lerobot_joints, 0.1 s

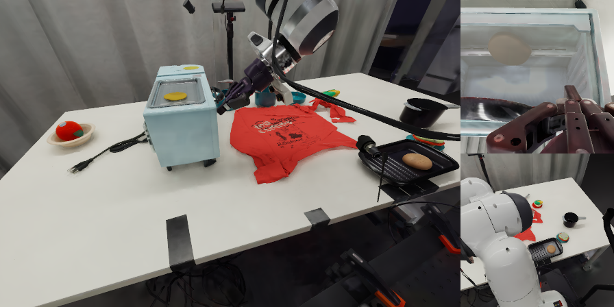R joints -6 24 13 -115 70 135 -125, 630 207 167, 20 75 -63, -97 24 -2, 0. Camera 159 382 404, 72 -30 -62, -41 -91 -3
{"j1.pos": -5.9, "j2.pos": 24.0, "j3.pos": 13.2, "j4.pos": -115.0, "j5.pos": 69.9, "j6.pos": 134.8, "j7.pos": -125.2, "grip.pos": 0}

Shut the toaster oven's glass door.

{"j1.pos": -4.8, "j2.pos": 23.8, "j3.pos": 13.3, "j4.pos": -114.7, "j5.pos": 68.5, "j6.pos": 135.2, "j7.pos": -122.1, "grip.pos": 0}
